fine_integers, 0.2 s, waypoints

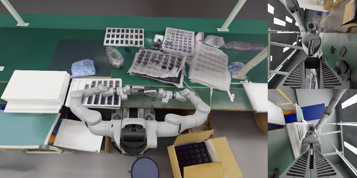R 399 -106 162, 11 99 -1, 16 -1 99, 7. L 435 -83 152, 10 -99 -2, -17 0 -98, 43. Camera -181 7 1311, 47 -1 -88, 1 -100 1
39863,-10644,16229,-2978,-21903,-21821,676,43468,-8262,15166,3058,-21906,21635,4261

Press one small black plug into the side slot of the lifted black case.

39454,-10536,15544,-3099,-21853,-21644,262,43492,-8249,15156,3064,-21878,21644,3893
